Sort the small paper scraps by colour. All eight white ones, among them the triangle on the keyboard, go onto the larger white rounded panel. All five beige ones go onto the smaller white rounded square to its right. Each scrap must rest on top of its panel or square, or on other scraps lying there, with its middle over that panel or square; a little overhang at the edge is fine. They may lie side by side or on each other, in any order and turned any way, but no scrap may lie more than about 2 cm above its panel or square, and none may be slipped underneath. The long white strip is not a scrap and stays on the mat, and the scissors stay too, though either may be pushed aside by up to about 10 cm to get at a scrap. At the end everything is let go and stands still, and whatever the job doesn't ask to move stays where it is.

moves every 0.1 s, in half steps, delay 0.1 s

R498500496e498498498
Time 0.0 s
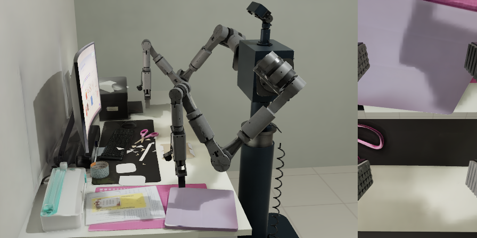C520 R457683798499600501489499599083e503654814 L501685587504600500488500599083e537663587

R496504479500492500500e496498496
R486502460498486502500e493494491
R480502442498480504500e487490487
R478500423498474504500e484486482
R477500407498470504500e480480480
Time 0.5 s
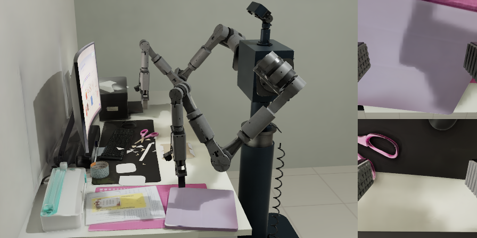C520 R452682787495600500476499597082e501651811 L501685587504600500488500599082e537663587

R479500391495468506500e478476476
R486502380495464506500e477474473
R497504371496462504500e475468473
R510506366496464502500e473464471
R522510368496464502500e473462471
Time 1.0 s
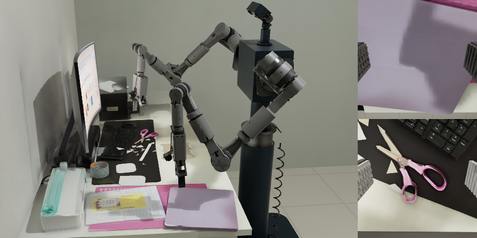C520 R448682754490599492447501585082e494643805 L501685587504600500488500599082e537663587

R535514373498464500500e473458471
R546520384500468498500e473454471
R553526395500472496500e475452471
R557532411503474494500e477452473
R559536432505478492500e477450473
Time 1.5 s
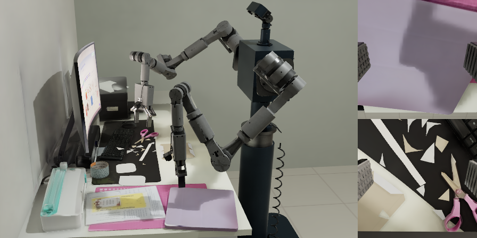C520 R457686726493599488427503569082e488632798 L501685587504600500488500599082e537663587

R556540447505484492500e478450476
R548542465507488495500e482450478
R540542480509492495500e484450478
R531540493510496497500e486452480
R522538502510500497500e488454483
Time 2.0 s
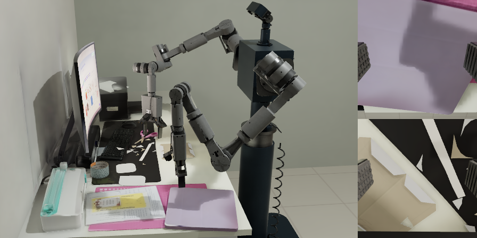C520 R470696714499600493420504560082e482618792 L501685587504600500488500599082e537663587

R513536507508502499500e490458485
R505530513508504501500e491462489
R500526516508504501500e493468489
R496520516506502501500e495474491
R497516514504502498500e496482496
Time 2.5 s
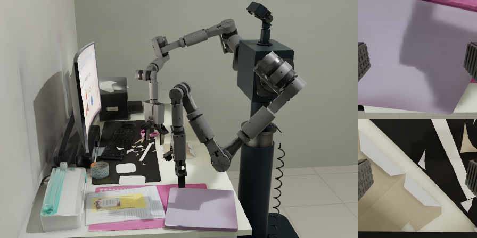C520 R471703716499600498421500562082e480608789 L501685587504600500488500599082e537663587

R499510510e498492496
R503508506e500500498
R504506504
R504506502
R506506503
R506504503
R504504502
R502502502
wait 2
R500502500500500500460
R500504500500498502460
